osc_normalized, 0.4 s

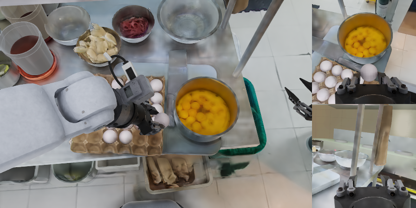R 457 -502 150, 90 41 -12, 43 -89 15, 57. L 348 -64 212, 16 -45 -88, -95 -32 -1, 41. Camera 118 -36 865, 39 -3 -92, -7 -100 0

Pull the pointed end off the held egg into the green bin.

[-0.265, 0.479, 0.409, -0.092, -0.169, 0.209, -0.28, 0.201, -0.594, 0.186, -0.234, -0.100, 0.372, 1.00]
